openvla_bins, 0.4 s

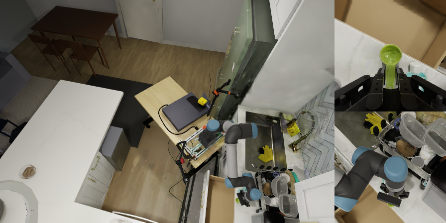R 645 758 1521, 0 55 84, -23 -82 53, 18. Camera 1732, 0 -55 -84

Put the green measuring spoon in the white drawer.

112 121 114 128 99 84 0
